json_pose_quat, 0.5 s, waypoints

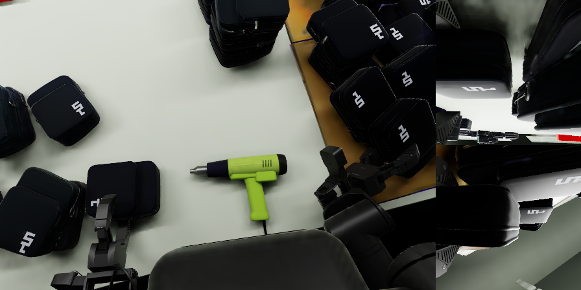R 253 -490 73, 48 -87 -10, -38 -31 87, 69. L 218 255 51, 88 -5 -48, 48 -3 88, 106. Camera 155 8 777, 23 -3 -97, -14 -99 0
{"right": {"position": [0.253, -0.490, 0.073], "rotation": [0.589, 0.741, -0.001, 0.323], "gripper": 0.069}, "left": {"position": [0.218, 0.255, 0.051], "rotation": [0.371, 0.627, 0.589, 0.349], "gripper": 0.106}}

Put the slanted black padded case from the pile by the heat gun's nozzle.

{"right": {"position": [0.249, -0.468, 0.141], "rotation": [0.558, 0.743, 0.085, 0.360], "gripper": 0.049}, "left": {"position": [0.192, 0.256, 0.086], "rotation": [0.383, 0.625, 0.580, 0.356], "gripper": 0.107}}
